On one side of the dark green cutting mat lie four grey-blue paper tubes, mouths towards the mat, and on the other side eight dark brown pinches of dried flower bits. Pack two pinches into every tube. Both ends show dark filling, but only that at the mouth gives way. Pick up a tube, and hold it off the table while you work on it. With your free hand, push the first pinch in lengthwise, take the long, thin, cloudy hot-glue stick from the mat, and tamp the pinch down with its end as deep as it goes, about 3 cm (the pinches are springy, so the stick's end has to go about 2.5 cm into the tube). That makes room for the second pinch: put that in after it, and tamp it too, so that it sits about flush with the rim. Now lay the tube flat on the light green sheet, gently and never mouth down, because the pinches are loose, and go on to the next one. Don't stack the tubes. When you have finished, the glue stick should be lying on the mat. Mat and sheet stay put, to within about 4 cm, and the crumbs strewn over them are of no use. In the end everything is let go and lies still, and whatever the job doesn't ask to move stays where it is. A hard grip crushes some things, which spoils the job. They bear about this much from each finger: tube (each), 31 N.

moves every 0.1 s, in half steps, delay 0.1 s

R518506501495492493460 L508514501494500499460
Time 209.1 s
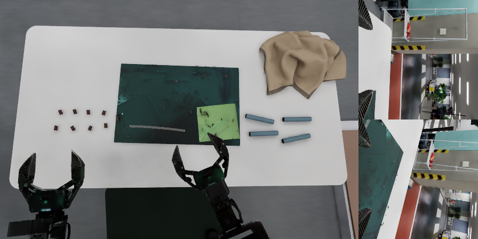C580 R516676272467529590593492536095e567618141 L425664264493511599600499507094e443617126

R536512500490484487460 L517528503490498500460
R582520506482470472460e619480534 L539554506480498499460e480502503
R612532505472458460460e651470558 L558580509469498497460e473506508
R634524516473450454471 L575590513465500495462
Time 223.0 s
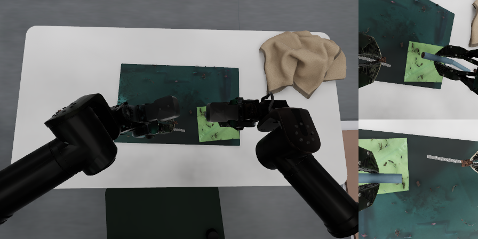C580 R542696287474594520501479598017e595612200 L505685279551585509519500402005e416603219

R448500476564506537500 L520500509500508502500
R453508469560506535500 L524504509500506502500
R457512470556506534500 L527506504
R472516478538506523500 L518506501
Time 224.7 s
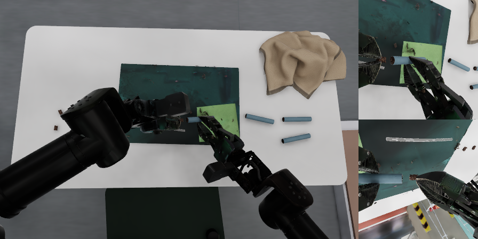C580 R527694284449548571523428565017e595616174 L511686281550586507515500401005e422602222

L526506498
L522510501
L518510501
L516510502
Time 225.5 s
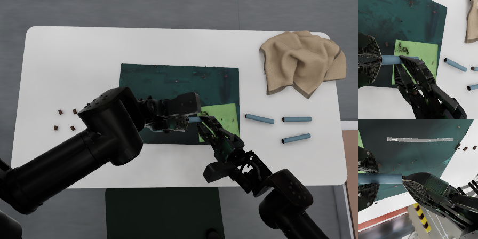C580 R527694284449548571523428565017e595616174 L517688282550586507515500401005e428603223

hold
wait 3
L500500498500500500517
L500498498500500500517
L499498496500502500513
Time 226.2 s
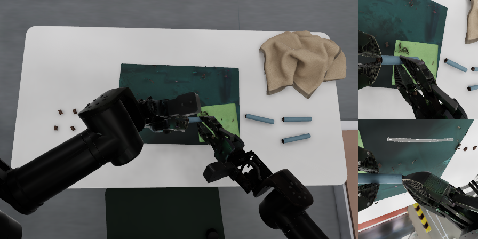C580 R527694284449548571523428565017e595616174 L517689282550586508515500401012e428603223

L500498498500502500506
R504502501 L490498500
R506502501 L482494501
R506504501 L461490498
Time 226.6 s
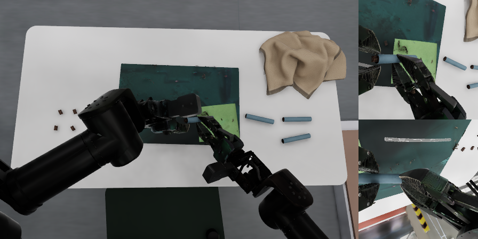C580 R526693284448548571523428565017e595616174 L517688281551586507513500401021e427603222

R506504501 L443490497
R504502501 L433514498500504498500
L437538496499512496500
L440578493499520496500
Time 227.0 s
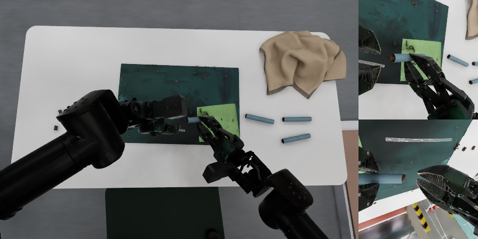C580 R526694284449548571523428565017e595616174 L508688280553585505509500400021e420602221

L450598493501528494500
L461584494498520498500
L471558498498512500500
L486524504
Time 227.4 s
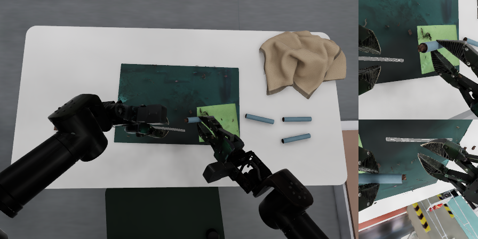C580 R526694284449548571523428565017e595616174 L501704278557582496492500400021e422605219

L486512502
L492502503
L494500503
L494500503
L494500503
L496500503
L496500503
L496500503
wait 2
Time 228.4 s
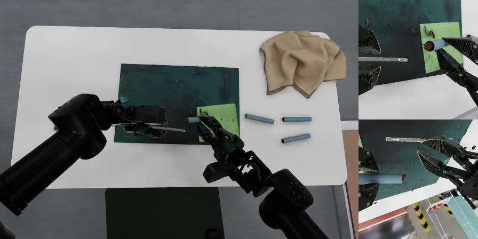C580 R527694284449548571523428565017e595616174 L500706278557582495490500400021e425605220

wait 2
L500506500
L502512500
L510514498
L512514496500504498500
L510514497
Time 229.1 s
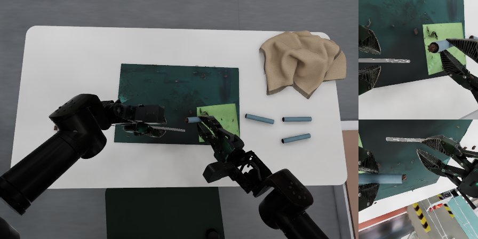C580 R527694284449548571523428565017e595616174 L500708279557582495490501400021e427606220

L506516497
L507516495
L505516495
L505510495
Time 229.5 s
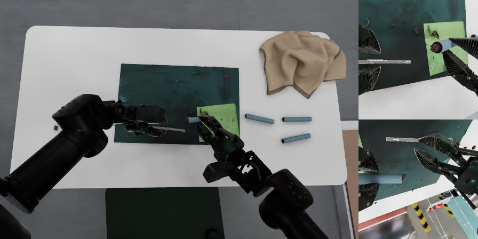C580 R527694284449548571523428565017e595616174 L500711279557582495490501401021e431606220

L505506495
L505506495
L507508493
L507508493
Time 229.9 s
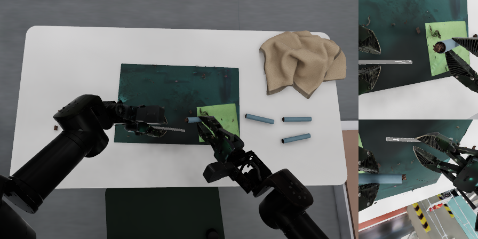C580 R527694284449548571523428565017e595616174 L500712279557582495490501401021e433607221

L507506495
L505506495
L500500500
hold
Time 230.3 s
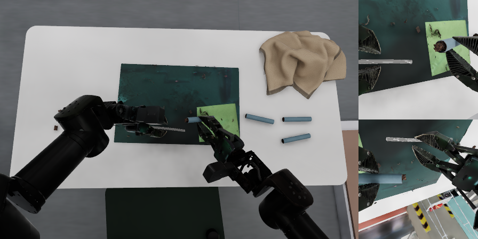C580 R527694284449548571523428565017e595616174 L500712279557582494489501401022e434607221

hold
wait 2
L502500500500500500478
L502498500500500500478
L502500500500500500485
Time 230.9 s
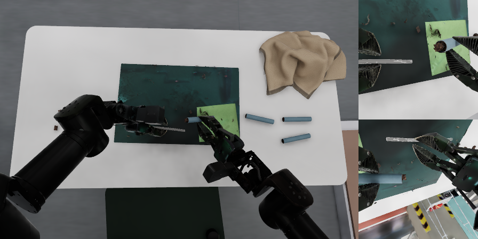C580 R527694284449548571523428565017e595616174 L500712279557582494489500401011e434607221

L500500498500500500494
L500500500500500500494
L500500500500500500494
L500494500
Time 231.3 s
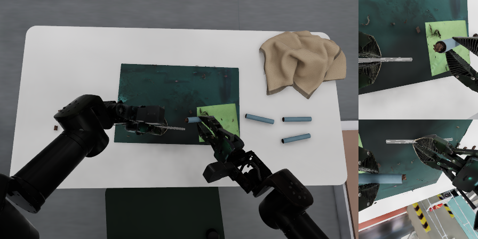C580 R527694284449548571523428565017e595616174 L500712279557582494489500401007e433606221

L502488498
L492470499
L484456500
L476436502502494510494
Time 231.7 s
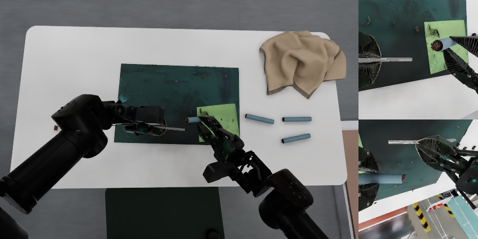C580 R527694284449548571523428565017e595616174 L498708278556582494490500401007e426605220

L478422499501488520494
L500402500502484528494
L510432500501490520494
L520420501502488524494
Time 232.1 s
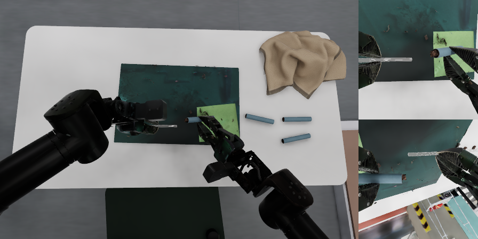C580 R527694284449548571523428565017e595616174 L494695279542591499500499400007e417600222

L506422499499480535494
L535406503503484530494
L527444504501490520494
L521474505501498508494
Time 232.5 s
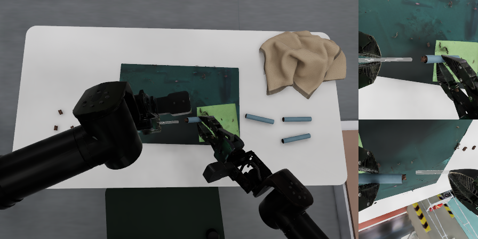C580 R527694284449548571523428565017e595616174 L496680279520598503514500401007e425594229

L504494501
hold
L504498497
L504498497
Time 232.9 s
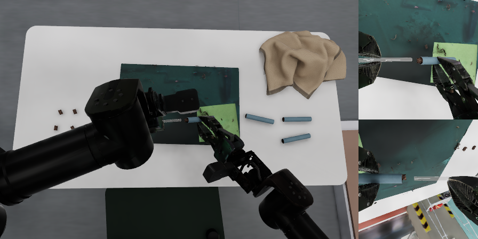C580 R527694284449548571523428565017e595616174 L497679279519598503514500401007e428593230

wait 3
L510504498
L516508498
L522512501
L525514502
L527516504
